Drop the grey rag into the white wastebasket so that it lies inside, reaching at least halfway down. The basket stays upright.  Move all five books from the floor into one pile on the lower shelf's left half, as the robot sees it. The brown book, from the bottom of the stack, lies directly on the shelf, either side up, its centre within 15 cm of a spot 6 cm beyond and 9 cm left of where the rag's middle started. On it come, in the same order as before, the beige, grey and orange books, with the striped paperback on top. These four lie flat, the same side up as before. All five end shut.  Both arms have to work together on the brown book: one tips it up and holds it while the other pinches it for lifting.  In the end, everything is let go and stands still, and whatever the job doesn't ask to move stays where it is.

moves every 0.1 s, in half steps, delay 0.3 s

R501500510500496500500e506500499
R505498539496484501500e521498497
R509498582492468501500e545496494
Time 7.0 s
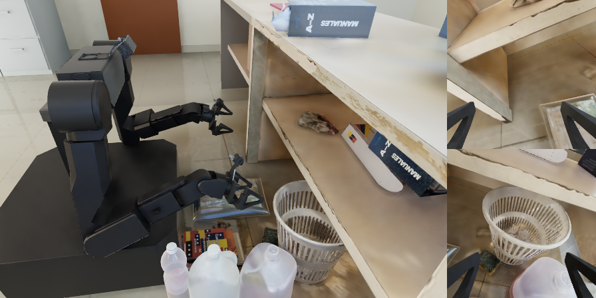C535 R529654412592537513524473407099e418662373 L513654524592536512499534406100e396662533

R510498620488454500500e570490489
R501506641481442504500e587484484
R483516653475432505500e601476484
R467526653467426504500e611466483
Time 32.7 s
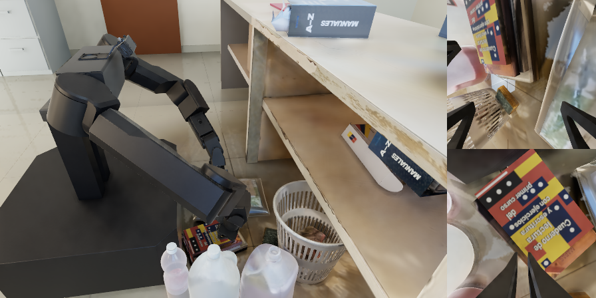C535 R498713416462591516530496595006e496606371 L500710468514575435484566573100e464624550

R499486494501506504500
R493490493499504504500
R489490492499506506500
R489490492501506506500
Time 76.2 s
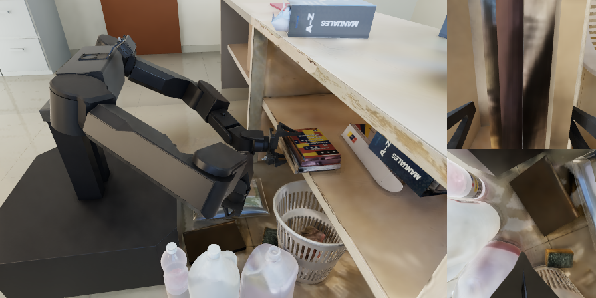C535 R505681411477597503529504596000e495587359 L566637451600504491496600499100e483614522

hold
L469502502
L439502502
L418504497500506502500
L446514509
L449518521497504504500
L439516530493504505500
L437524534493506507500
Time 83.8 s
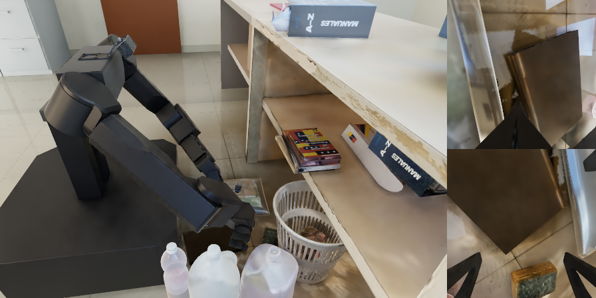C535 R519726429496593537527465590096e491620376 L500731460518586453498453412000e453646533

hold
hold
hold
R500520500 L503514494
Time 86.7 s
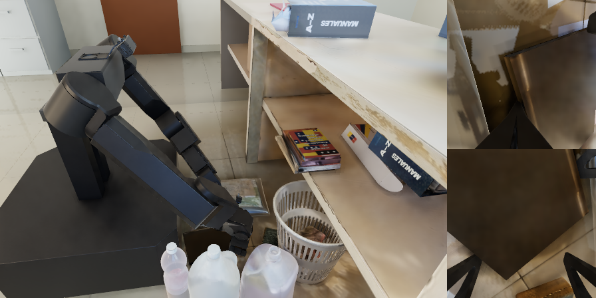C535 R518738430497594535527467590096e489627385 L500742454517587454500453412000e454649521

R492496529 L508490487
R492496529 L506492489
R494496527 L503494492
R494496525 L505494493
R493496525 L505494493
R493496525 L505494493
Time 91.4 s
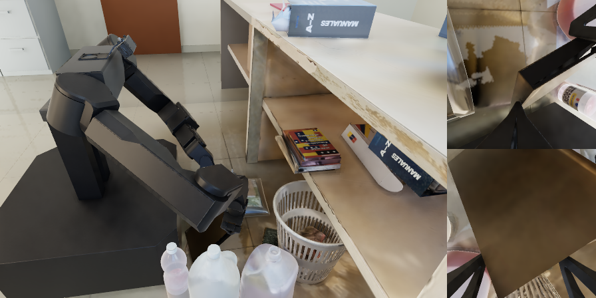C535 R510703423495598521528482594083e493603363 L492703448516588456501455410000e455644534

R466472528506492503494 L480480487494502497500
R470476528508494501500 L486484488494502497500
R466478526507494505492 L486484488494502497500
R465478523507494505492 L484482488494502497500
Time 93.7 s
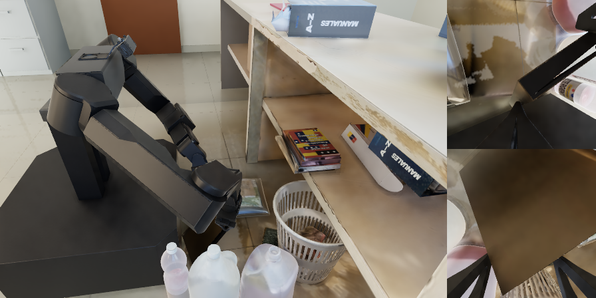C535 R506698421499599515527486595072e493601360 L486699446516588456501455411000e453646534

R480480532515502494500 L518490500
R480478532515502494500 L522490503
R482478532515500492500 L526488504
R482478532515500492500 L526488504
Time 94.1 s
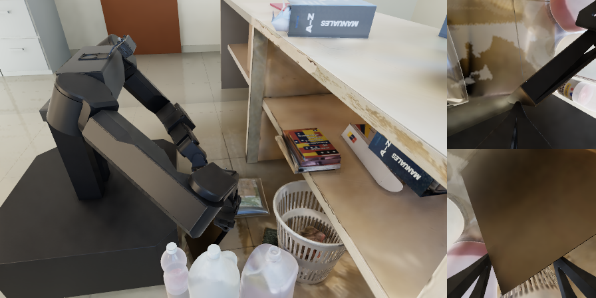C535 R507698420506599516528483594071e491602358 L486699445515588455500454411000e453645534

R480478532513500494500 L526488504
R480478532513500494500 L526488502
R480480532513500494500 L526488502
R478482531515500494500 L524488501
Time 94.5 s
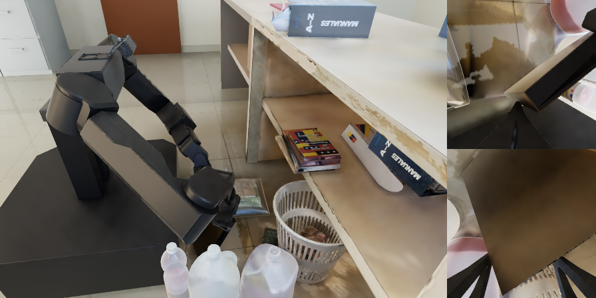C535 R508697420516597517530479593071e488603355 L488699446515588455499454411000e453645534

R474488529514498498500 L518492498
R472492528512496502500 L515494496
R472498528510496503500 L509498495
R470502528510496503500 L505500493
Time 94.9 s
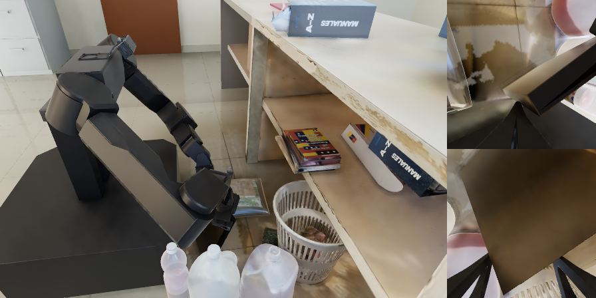C535 R508696420524595518530475592071e487604353 L490700447515588455500455411000e454644534

R468502528509494505500 L503498492
R466500528509494507500 L499498492
R466500528509494507500 L499498492
R466500528509494507500 L499498492
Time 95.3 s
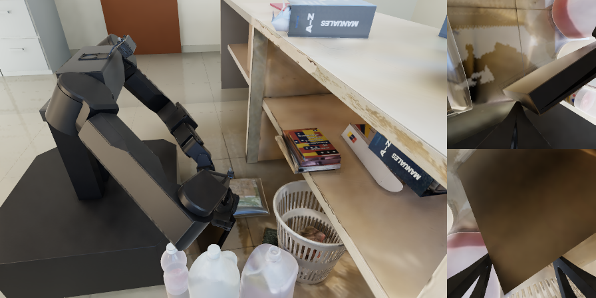C535 R509696420526595519531474592071e486605352 L491700447516588455500455411000e454644534

R466500528509494507500 L499498492
R466500528509494507500 L499498492
R466500528509494507500 L499498492
R466500528509494507500 L497498492
R466500528509494507500 L497498492
R466500528509494507500 L497498492
R466500528509494507500 L499498492
R466500528509494507500 L497498492
R466500528509494507500 L499498492
R500500500500500500500 L500500500500500500500
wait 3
L497500510
L493500519
L492500527498502498500
L491502537
L493506539497508492514
L495510540494514487510
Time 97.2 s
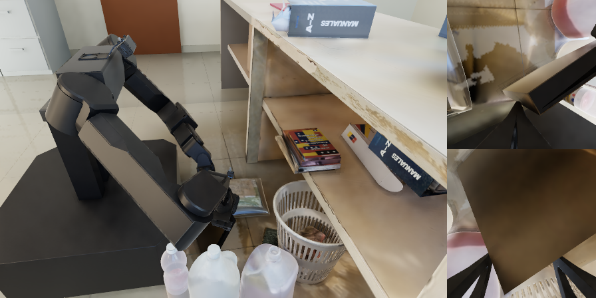C535 R509696420526595519530474592070e486605352 L491700447516587454499454411000e454644535

L495512538492518485518
L496512530492522483510
L498512530493522481517
L502512531493522479513
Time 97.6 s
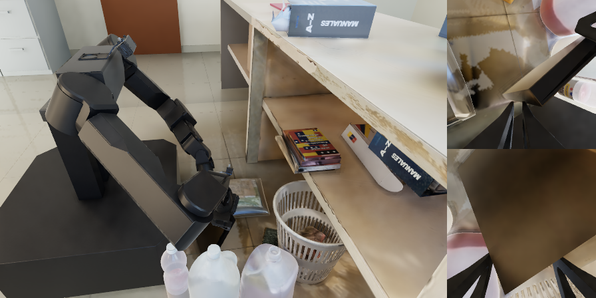C535 R508696420526595519530474592070e486605352 L491698449519583447485449415011e452642541

L508508531491522479518
L512508530491522479513
L516508532493520479518
L517514539495518479512
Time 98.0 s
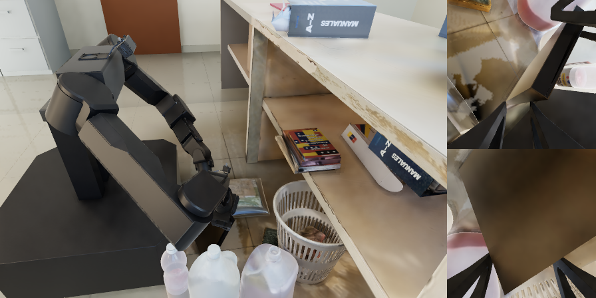C535 R508696420526595519530474592070e486605353 L489698449519574435461445426029e450640547

R506500485 L513530554498518482517
R506502483 L510538560500516484511
R506502485 L517538567502514482517
R506500487 L519540569502514482511
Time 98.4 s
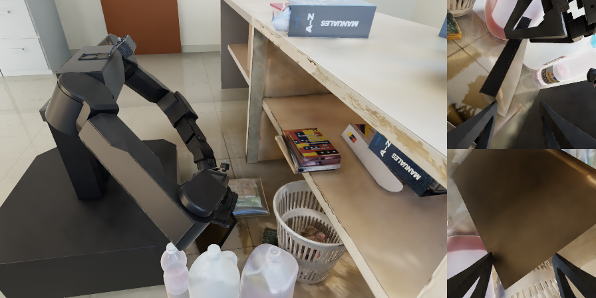C535 R508696423525594521529471591069e486606353 L490692444517559421437445446051e452637549

R505500491 L519540569500514482517
R505500491 L521540567500514484511
R505500491 L518540563507504493506
R505500493 L519538555512492500500
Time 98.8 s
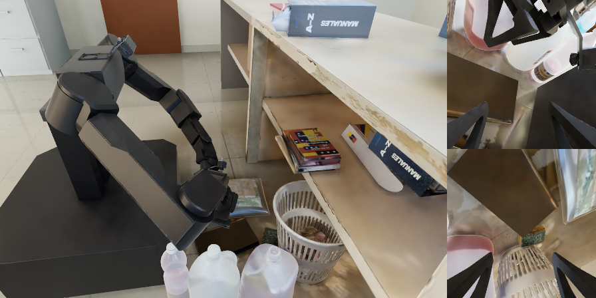C535 R508696423525594521529472591069e486606353 L490691445510548413419453465072e455635549

R503500492 L510532546510492503500
R503500494 L504528543510494503500
R501502494 L506530543510492503500
L506526541508492503500
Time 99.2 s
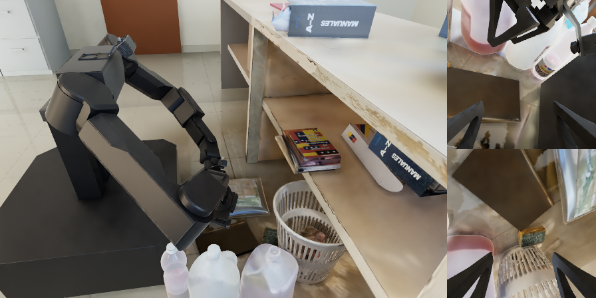C535 R508696422525595521529472591069e486606353 L492693448507545411414457471080e457633549

L505524537508494503500
L502520531506496503500
L500512516
L497506504
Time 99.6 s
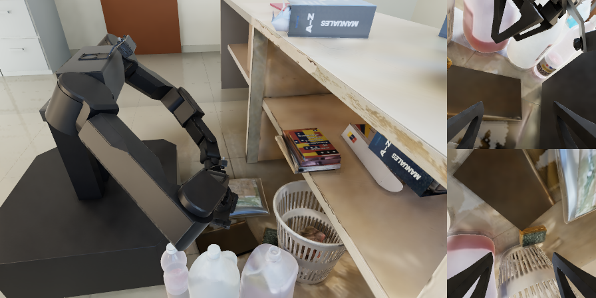C535 R508696422525595520530472591069e486606353 L492694450508547412415458470080e456633550

hold
hold
R514514504503498505514 L505516505505488509488
R525526509507494507506 L515530510509476519488
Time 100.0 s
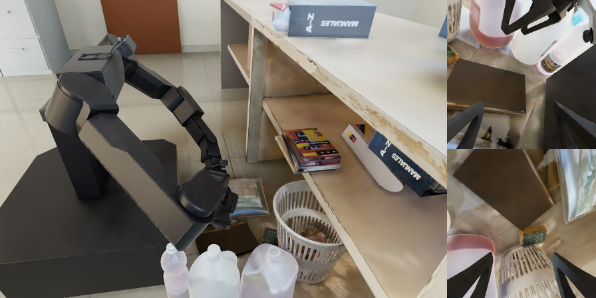C535 R508696422525595520530472591069e486606353 L493696453509548413415458467080e456632551

R541534510505492505506 L511536508511474524482
R542530520505492507500 L512536504511472522489
R542528530507490507509 L518530498509472521482
R542528530509490505507 L513528492507474523488
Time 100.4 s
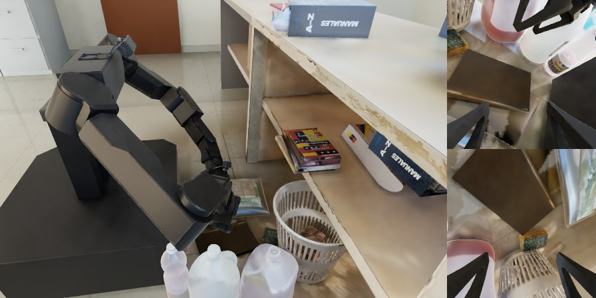C535 R509700421520595524530471591078e486606353 L495700455514555417424453456064e455633551

R543532522507492505511 L516528486505474521482
R541532522505492507507 L515528482505474521489
R539536525505492507510 L514530486507474521482
R541538526507492505507 L514530484507474521488
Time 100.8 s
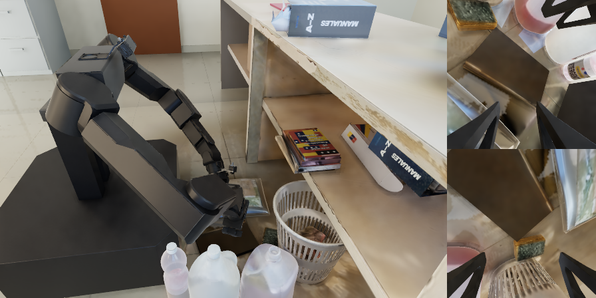C535 R516706424512594531527467590087e490607359 L500708460521566428444448436039e453636550

R541550522505492505505 L517530482507474521484
R540562516503494505500 L517532480507472523491
R530574514501496506500 L519538478505474521489
R523570509499496506500 L518540474504480517500
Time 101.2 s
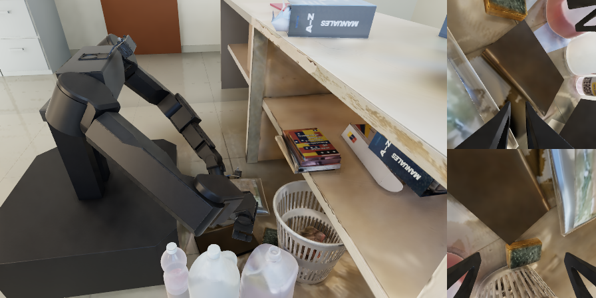C535 R524712427505593538524462589098e492610367 L503715462524575439466447422015e453639545

R521558509500496502500 L513538476504482515500
R513532508 L511532477502486512500
R501516508 L507528475501488510500
R492506515 L507524477501490508500
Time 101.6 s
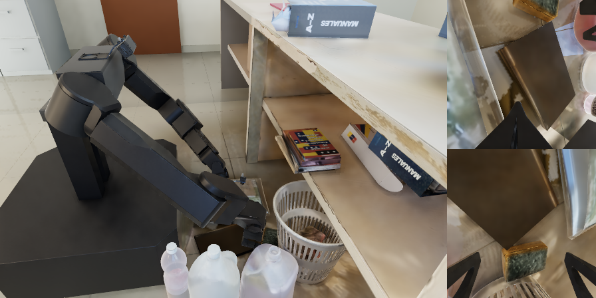C535 R530723428500591541523460589099e493617377 L508723462524582448487449415000e455642538

R491504519 L504518474499492508500
R489504519 L503514476499494506500
R491504519 L504512474499494506500
R491504519 L504512474497494506500
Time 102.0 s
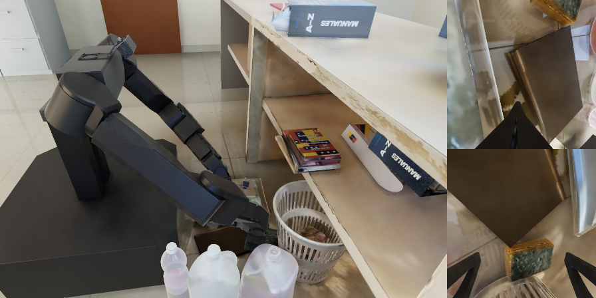C535 R532725427501592540524461589099e493619380 L510729462522585452497452412000e456644532

R492504515 L504510472497496504500
R495504505 L503508476497496504500
L501502476
L500496474
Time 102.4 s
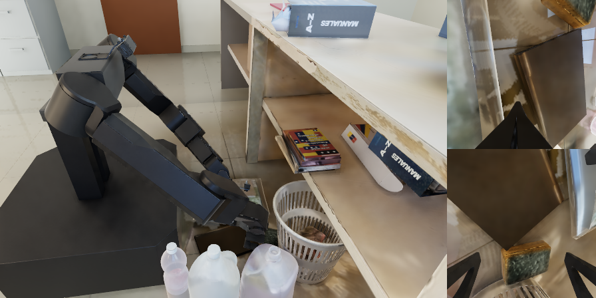C535 R532725429500592540522461589099e493619381 L511732462521587455502453412000e457645528

L500494474
L498494473
L497496477
L496500487
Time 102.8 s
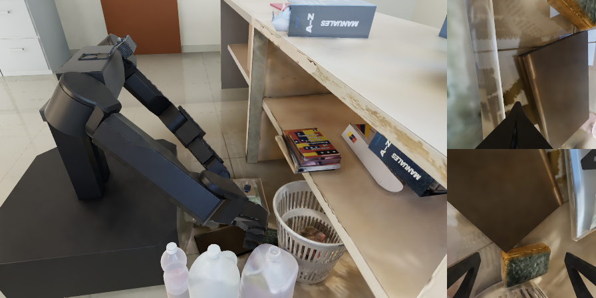C535 R531726429500592540522461589099e493620382 L511733462521587456504454411000e458645526

L497502495
hold
hold
hold
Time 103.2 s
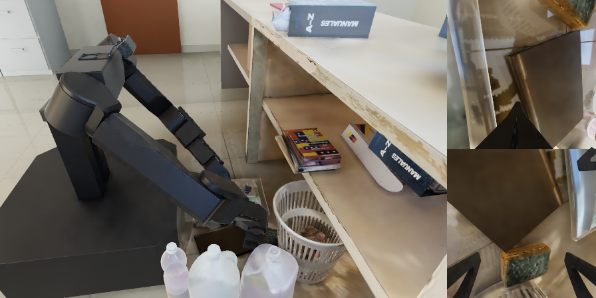C535 R531726429500592540522461589099e493620382 L511732459521586454504453412000e458645525

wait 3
R500510500 L500508498
R502522500 L501514494
R502530500 L499520494
R504530499 L499522496
R505526495 L502522502
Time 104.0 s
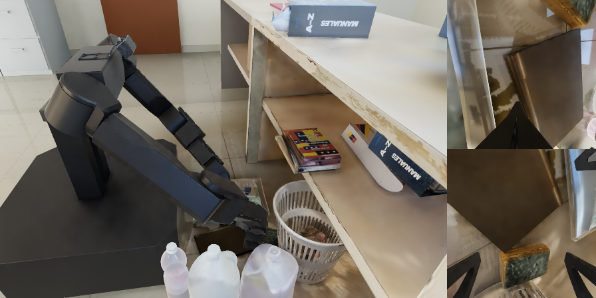C535 R532726429500591541521460589099e493620383 L511733458521586454504452412000e458645524

R507522491 L501522506
R503520492 L501520506
R503520494 L499518504
R503514496 L499514504
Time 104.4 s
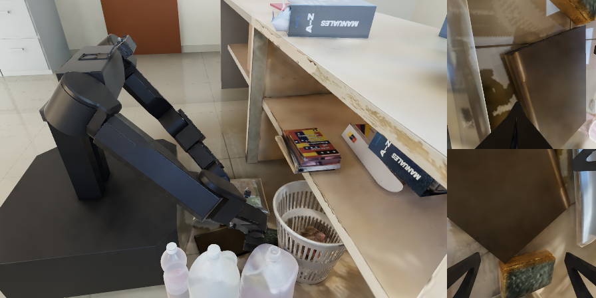C535 R531732430500591541521460589099e492625389 L511737456520586453504451413000e458646520

R503510496 L500512502
R503506496 L502508502
R502504498 L500506502
R500504502 L502504500
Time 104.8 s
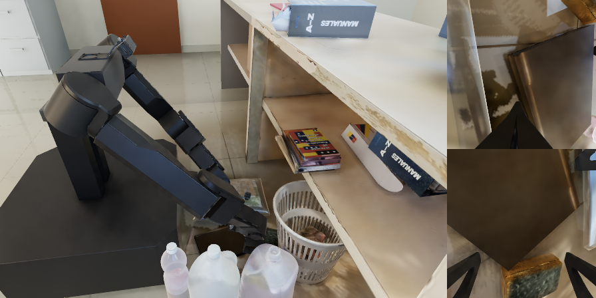C535 R532735430500591541522461589099e491627392 L511739457520586453505451413000e459647518

R497502506 L502504498
R497500506 L503502494
R497500508 L505500493
R494498513 L507498493
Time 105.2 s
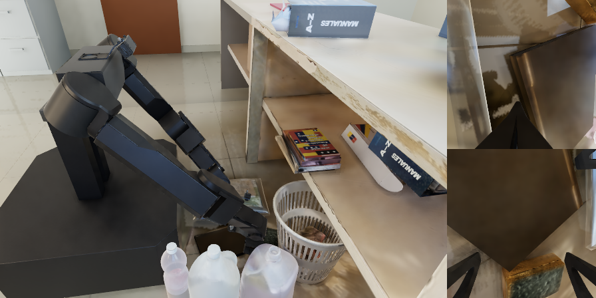C535 R532736430500592540522461589099e491628393 L511740456520586453505451413000e459647517

R491498519 L509496493
R489496525 L511496491
R488494529 L513494492
R493494525 L513492496
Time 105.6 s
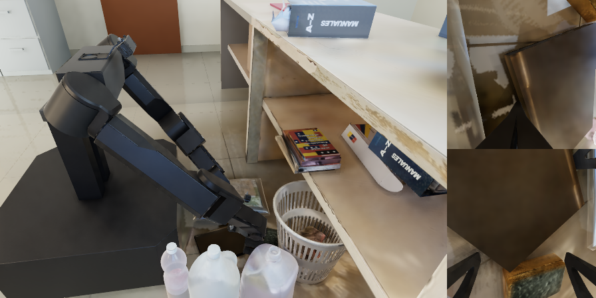C535 R532736430501592539523462590099e491628394 L511741454520586453505451413000e459647515

R492492529 L513490492
R489492533 L514490486
R489490535 L514490486
R491490533506496503500 L514488488
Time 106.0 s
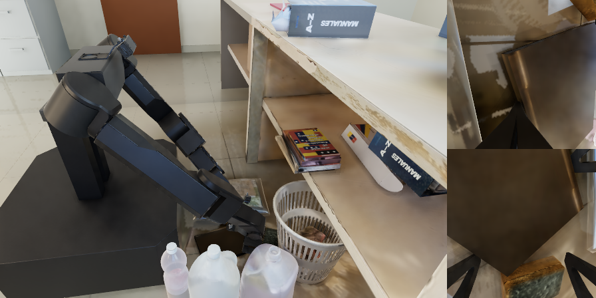C535 R531736431501592538523462590099e491628394 L511741454519587454506452413000e459647513

R492490531506496503500 L514486488
R494490531506496501500 L514486490
R494490531506498501500 L514486490
R494490531506498501500 L514486490
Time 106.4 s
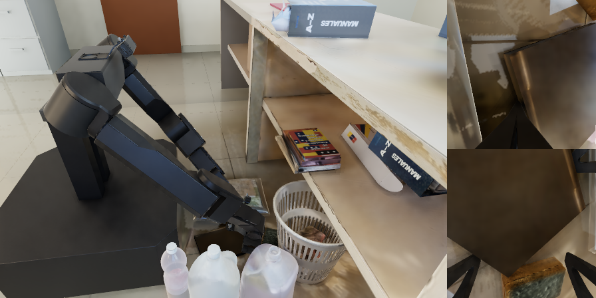C535 R531737431501593537523464590099e491628394 L511742454519587455507453412000e460647512

R492492531506496501500 L514486490
R492492527506496503500 L514486490
R490494527506496503500 L514486488
R493494525506498501500 L512486487
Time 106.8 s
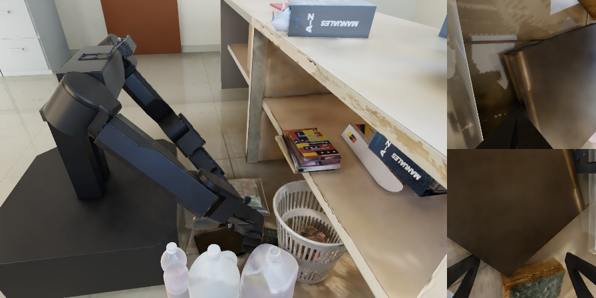C535 R530737432501593537523464590100e491628394 L511743454519587455507453412000e460647512

R494494525506498501500 L512486487
R493494525506498501500 L512486487
R493496523506498501500 L510486485
R493496523506498503500 L510486485
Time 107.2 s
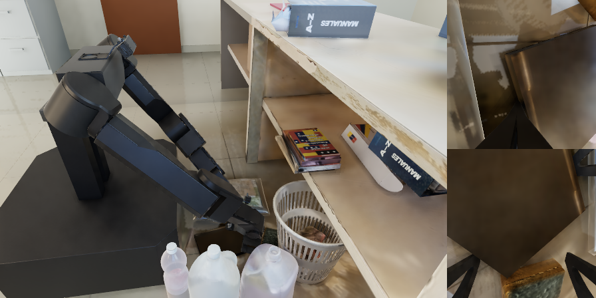C535 R530737432501593537523464590100e491628394 L511743454519588456507454411000e460647512

R493494523 L510486485
R495494524 L510486485
R495494524 L510486485
R495494524 L510486485
R495494524 L510486485
R493496523 L510486485
